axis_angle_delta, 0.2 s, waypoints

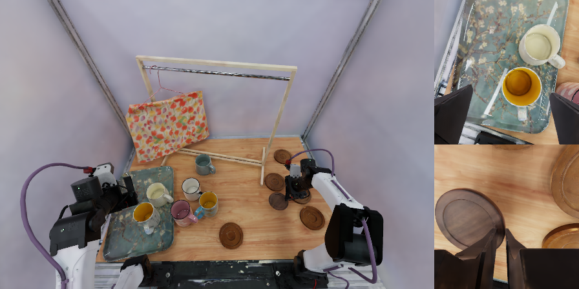R 286 -319 82, 24 23 -94, 10 -97 -21, 11. L 213 364 281, 72 21 -66, 27 -96 0, 90. Camera -55 1 873, 66 1 -75, -1 -100 -3

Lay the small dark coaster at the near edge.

right position: -3.0 2.3 1.3; rotation: 0.33 -0.50 0.80 8.0; gripper: 0.0
left position: 0.0 0.0 0.0
